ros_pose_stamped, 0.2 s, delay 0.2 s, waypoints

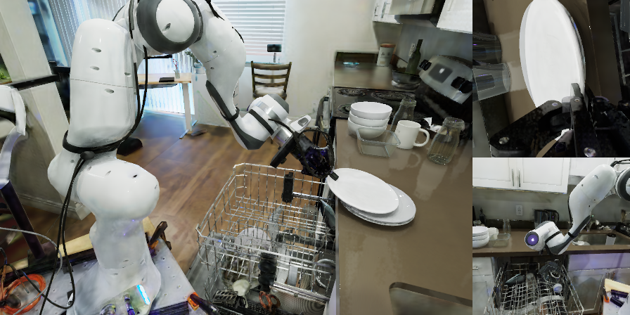R 605 -138 49, 26 -82 -51, -14 49 -86, 6. Camera -31 -508 489, 51 71 -48, 81 -58 0
pose: {position: {x: 0.6053, y: -0.1382, z: 0.0490}, orientation: {x: -0.127, y: 0.859, z: -0.490, w: 0.081}}
gripper: {position: 0.0062}

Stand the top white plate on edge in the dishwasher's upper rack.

pose: {position: {x: 0.6028, y: -0.1350, z: 0.0622}, orientation: {x: -0.128, y: 0.858, z: -0.491, w: 0.082}}
gripper: {position: 0.0000}
